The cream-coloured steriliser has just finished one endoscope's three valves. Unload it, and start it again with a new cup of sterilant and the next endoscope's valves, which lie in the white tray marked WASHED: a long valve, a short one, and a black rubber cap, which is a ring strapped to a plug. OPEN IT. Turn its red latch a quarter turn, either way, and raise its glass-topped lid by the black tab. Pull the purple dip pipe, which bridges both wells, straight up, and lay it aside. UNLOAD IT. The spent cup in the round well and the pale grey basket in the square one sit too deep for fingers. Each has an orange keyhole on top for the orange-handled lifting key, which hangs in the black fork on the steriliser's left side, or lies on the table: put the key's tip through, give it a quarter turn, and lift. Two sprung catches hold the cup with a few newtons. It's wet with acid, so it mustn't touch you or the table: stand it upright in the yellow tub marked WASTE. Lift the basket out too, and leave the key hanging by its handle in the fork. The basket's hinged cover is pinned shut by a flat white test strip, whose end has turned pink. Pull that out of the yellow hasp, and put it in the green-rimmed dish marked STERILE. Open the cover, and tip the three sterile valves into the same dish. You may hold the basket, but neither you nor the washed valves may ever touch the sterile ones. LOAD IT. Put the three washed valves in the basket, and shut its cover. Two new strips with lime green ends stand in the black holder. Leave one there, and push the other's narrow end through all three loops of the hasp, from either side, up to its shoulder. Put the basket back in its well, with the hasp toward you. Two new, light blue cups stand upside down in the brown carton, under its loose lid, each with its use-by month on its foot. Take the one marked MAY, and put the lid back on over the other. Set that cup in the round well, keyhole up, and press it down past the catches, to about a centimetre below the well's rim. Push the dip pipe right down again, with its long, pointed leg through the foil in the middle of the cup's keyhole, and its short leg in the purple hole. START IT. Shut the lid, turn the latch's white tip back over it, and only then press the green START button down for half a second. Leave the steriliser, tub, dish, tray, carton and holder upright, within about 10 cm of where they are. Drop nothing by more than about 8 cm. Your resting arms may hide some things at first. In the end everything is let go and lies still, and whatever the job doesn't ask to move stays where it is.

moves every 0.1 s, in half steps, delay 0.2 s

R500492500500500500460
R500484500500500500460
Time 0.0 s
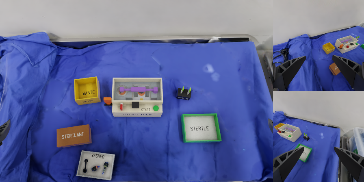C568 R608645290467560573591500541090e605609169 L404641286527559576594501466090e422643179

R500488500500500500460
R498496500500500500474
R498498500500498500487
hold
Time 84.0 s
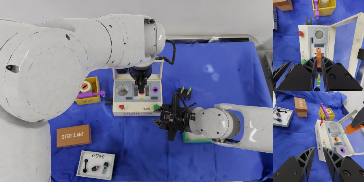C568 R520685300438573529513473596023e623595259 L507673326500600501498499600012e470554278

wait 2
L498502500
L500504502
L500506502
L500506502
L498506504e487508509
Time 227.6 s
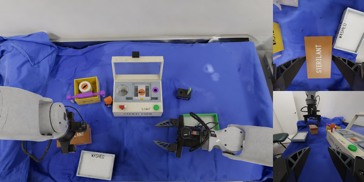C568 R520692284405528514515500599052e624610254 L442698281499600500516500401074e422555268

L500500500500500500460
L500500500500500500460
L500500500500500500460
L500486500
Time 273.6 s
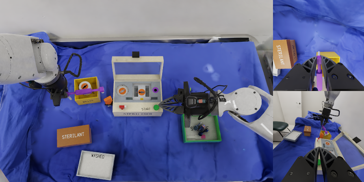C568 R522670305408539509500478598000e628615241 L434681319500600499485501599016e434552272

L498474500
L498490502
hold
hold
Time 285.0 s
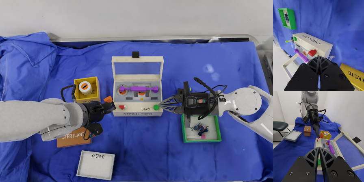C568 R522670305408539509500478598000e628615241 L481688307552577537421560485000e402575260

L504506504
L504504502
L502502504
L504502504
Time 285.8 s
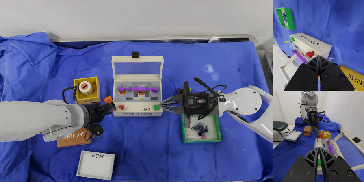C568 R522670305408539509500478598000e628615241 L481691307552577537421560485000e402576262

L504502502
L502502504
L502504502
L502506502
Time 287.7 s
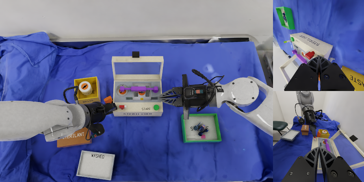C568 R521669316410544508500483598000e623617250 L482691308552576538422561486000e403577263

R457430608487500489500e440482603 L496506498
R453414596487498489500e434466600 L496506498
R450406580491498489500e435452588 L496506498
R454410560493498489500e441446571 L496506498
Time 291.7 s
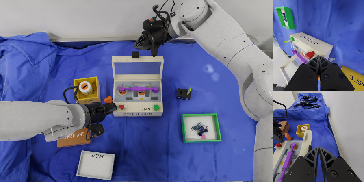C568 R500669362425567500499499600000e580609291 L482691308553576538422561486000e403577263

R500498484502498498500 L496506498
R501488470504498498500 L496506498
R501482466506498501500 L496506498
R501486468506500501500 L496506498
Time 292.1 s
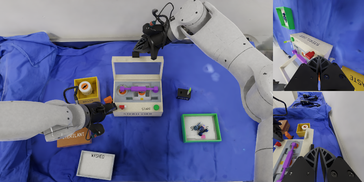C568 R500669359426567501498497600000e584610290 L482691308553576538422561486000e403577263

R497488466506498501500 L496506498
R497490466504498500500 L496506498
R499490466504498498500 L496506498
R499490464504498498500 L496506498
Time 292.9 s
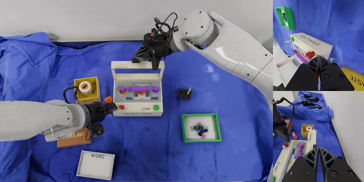C568 R501664348426567508499487599000e598608283 L482691308553576538422561486000e403577263

R500500462504498500500 L496506498
R500500462504498500500 L496506498
R499502472 L496506498
R499504472502498498500 L496506498
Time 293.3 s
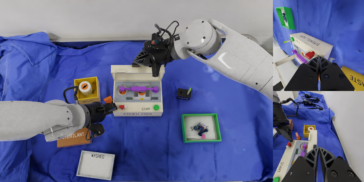C568 R501663342426566511499483599000e603608280 L482691308553576538422561486000e403577263

R499506468504498498500 L496506498
R497508464504498500500 L496506498
R498510462504498500500 L496506498
R498512460504498498500 L496506498
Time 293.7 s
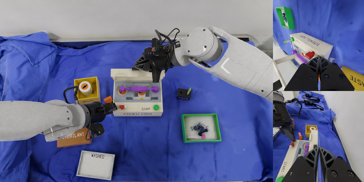C568 R501663338426566513499479598000e607608277 L482691308553576538422561486000e403577263

R500512460504498498500 L496506498
R499510470 L496506498
R499514472502498500500 L496506498
R499516470504498500500 L496506498
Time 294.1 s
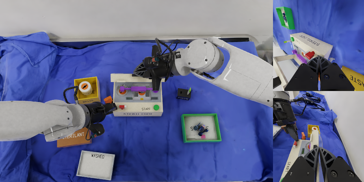C568 R501664332426565516499475597000e610608274 L482691308553576538422561486000e403577263

R500520462504498500500 L496506498
R499520464504498498500 L496506498
R499522464504498498500 L496506498
R501522464504500498500 L496506498
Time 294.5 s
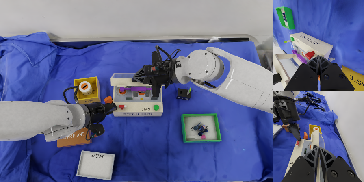C568 R501666328425564519499470595000e613609271 L482691308553576538422561486000e403577263

R501518470 L496506498
R501520474502498500500 L496506498
R500524476504498500500 L496506498
R501530468504498498500 L496506498
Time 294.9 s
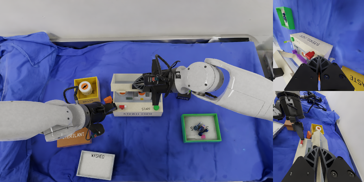C568 R501668324425563522499466594000e615610269 L482691308553576538422561486000e403577263

R501530470504500498500 L496506498
R501528470504500498500 L496506498
R501528470504498498500 L496506498
R502522476 L496506498
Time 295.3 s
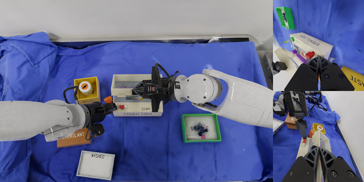C568 R501673319426562525499461592000e616612266 L482691308553576538422561486000e403577263

R502524480502500500500 L496506498
R500528482506500501500 L496506498
R500534476504498498500 L496506498
R502534478504500498500 L496506498
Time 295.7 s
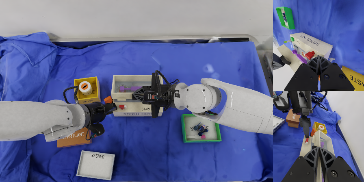C568 R501676316425560528499457590000e617613265 L482691308553576538422561486000e403577263

R502530480 L496506498
R502532480502498500500 L496506498
R502532482504498500500 L496506498
R503526488 L496506498
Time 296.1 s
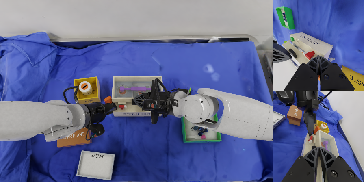C568 R501681313425559530498454589000e617615264 L482691308553576538422561486000e403577263

R503516492 L496506498
R502512496 L496506498
R502512496 L496506498
R502510498 L496506498
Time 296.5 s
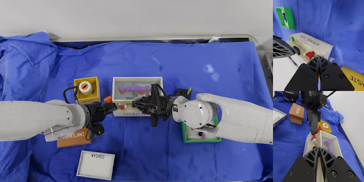C568 R501684312425559530498453588000e617616263 L482691308553576538422561486000e403577263

R502500500 L496506498
R502492500 L496506498
R502476500 L496506498
R500462502 L496506498
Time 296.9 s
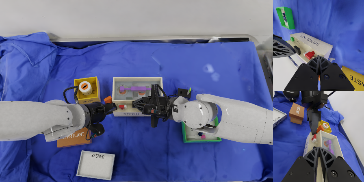C568 R502684312425559530498454589000e617616263 L482691308553576538422561486000e403577263

R512452501 L496506498
R524448498 L496506498
R524458500 L496506498
R516470502 L496506498
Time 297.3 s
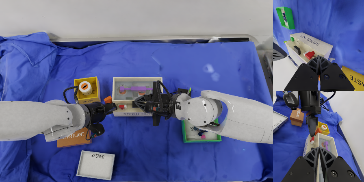C568 R504675311425559529498454589000e620613261 L482691308553576538422561486000e403577263

R508484499 L496506498
R502494500 L496506498
L496506498
L496506498
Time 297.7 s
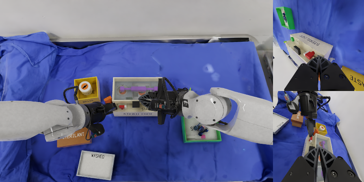C568 R506672311425559530498453588000e622610259 L482691308553576538422561486000e403577263

L496506498
L496506498
L496506498
L496506498
R502506500498502496500e497496506 L496506498
R512522499489508487500e492486517 L496506498
R526542497480514476500e487470531 L496506498
R547552494475518465500e482456538 L496506498
R565554494476520461500e480448536 L496506498
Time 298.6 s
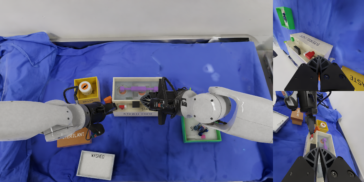C568 R509676311433569529500461592000e620607261 L482691308553576538422561486000e403577263

R571544497481518464500e483450529 L496506498
R554528499489512473500e488466517 L496506498
R524512502497504488500e495486508 L496506498
R506504505 L496506498
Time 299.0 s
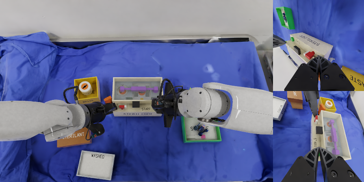C568 R521685309456586524504475597000e617599267 L482691308553576538422561486000e403577263

R504502504 L496506498
R504500504 L496506498
R504502504 L496506498
R502502504 L496506498
L496506498
L496506498
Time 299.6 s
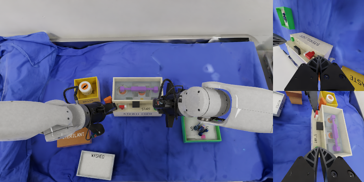C568 R522685310457587524503475597000e617598268 L482691308553576538422561486000e403577263

L496506498
L496506498
L496494498
L496482498
L498458500502500500517
L502440504502500498517
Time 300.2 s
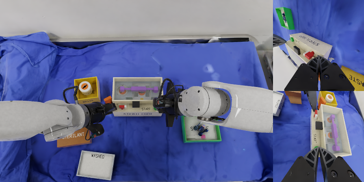C568 R522685310457587524503474597000e617598268 L481690307552577537421560485000e402576261

L502444504502500498525
L501456508504500498515
L502476504502500500508
L502490504
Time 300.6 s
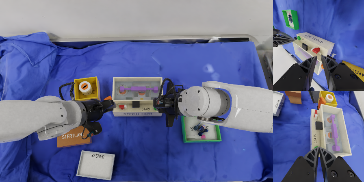C568 R522685310457587524503475597000e617598268 L481681307552577537422561486029e400572256

L502496500
L502496500
hold
hold
hold
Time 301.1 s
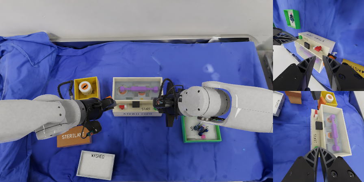C568 R522685310457587524503475597000e617598268 L481680308552577538422560486030e400570255

hold
L504498502502504500500e504498504
L511494507508518505500e513488513
L523488514517536510500e530476527
L532484517523550516500e547466539
L539486512524564522500e562458546
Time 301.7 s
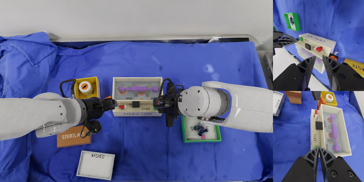C568 R522685310457587524503475597000e617598268 L484679309555576535419558500030e404568258

L544490504526576527500e576454549
L539500496523584530500e590452551
L529508487521588536500e602454546
L517514488518588544500e609458541
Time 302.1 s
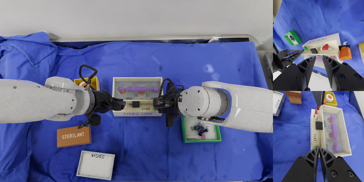C568 R522685310457587524503475597000e617598268 L492677308555582518424539552030e418559267

L505518488515584548500e613464533
L494516497514578548500e612472525
L484514502510570547500e605480518
L483508512510560543500e595488511
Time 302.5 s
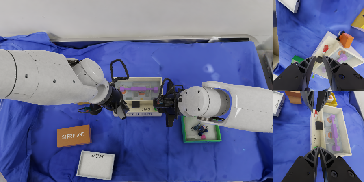C568 R522685310457587524503475597000e617598268 L492681305530595500462512592030e438552273

L486504517508550537500e580492506
L490502517507536527500e562496502
L497500512504520517500e536498499
L500498504501508508500e514500499
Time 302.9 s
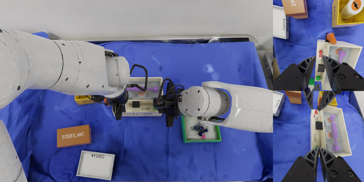C568 R522685310457587524503475597000e617598268 L488682308503600500495500600030e454550275

L504498502
hold
hold
hold
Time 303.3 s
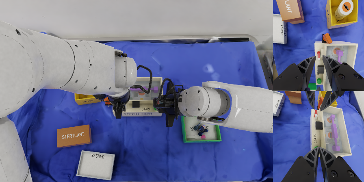C568 R522685310457587524503475597000e617598268 L488682308500600501499499600028e457551276

L500512500498504500492
L498524498498508500492
L496526498498506500495
L496524500
L498518502
L498512500
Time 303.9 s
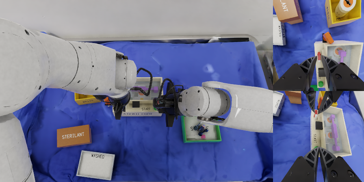C568 R522685310457587524503475597000e617598268 L488686308500600500503500600023e458553277

L498506500500500500478
L498502502500500500478
L498502502502500500491
L498502502500500500493
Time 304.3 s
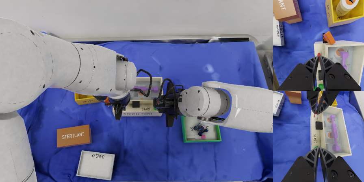C568 R522685310457587524503475597000e617598268 L488688308500600499503501600008e458554278

L498500502500500500493
L498500502500500500493
L498502502502472500493
L498502502500446500493
L500500500500440500493
L500500500500440500493
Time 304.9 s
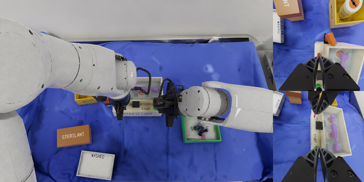C568 R522685310457587524503475597000e617598268 L488688308500600500483500599008e457554279

L500502500500440500493
L500502500500440498493
L500500500500440500493
L500500500500440500493
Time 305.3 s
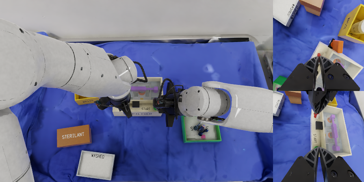C568 R522685310457587524503475597000e617598268 L488688308500600500441500581008e455555279

L500502500500440500493
L500500500500440500493
L500500500500440500493
L500500500500440500493
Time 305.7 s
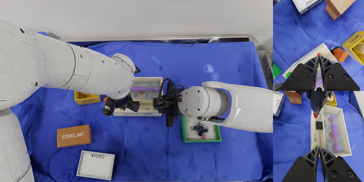C568 R522685310457587524503475597000e617598268 L488688308500600500411500547008e455555279

L500500500500440500493
L500502500500438500493
L500502500500466500514
L500500500500492500513
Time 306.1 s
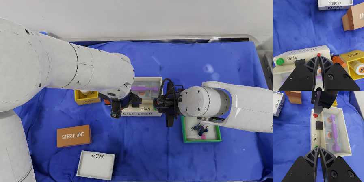C568 R522685310457587524503475597000e617598268 L488688308500600500400500502008e457554279

L500500500500500500510
hold
hold
hold
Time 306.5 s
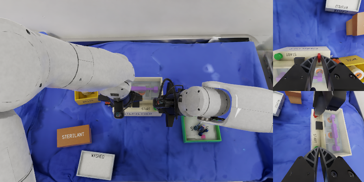C568 R522685310457587524503475597000e617598268 L488688308500600499400500499020e457554278

L498492500
L498484500
L500472500
L500462500
L495460506502498498540
L487460511502498500540
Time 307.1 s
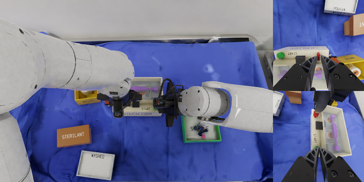C568 R522685310457587524504475597000e617598268 L487683308500600499400500499020e456551276

L489476507500500500526
L495490506500500500508
hold
hold
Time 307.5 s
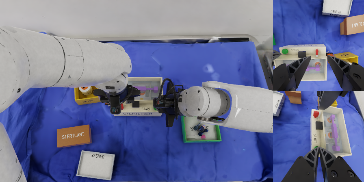C568 R522685310457587524504475597000e617598268 L486678309500600500400500499059e454548274

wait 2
L480498520500500498500e480506504
L430500562e439522510
L376508582e410536513
L380514561e421534508
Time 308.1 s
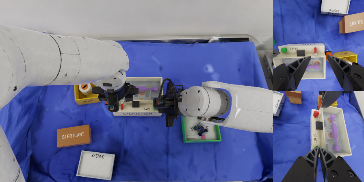C568 R522685310457587524504475597000e617598268 L476678317500600500400500501060e448550274

L440512522e461518504
L490506503
hold
hold
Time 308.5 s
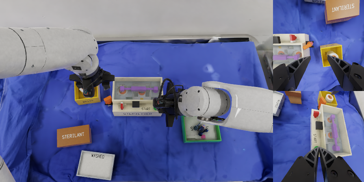C568 R522685310457587524504475597000e617598268 L465679323500600500400500499060e439554275

hold
R500504498
R500508498
R500512498
R500512500500502500500
R500510500
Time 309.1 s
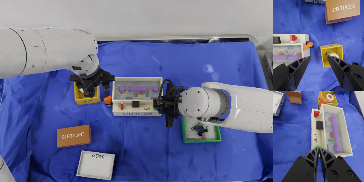C568 R522687310457587524504475597000e617598268 L465679323501600500400501499060e439554276

R500508498
R502508500
R502508500
R500508500
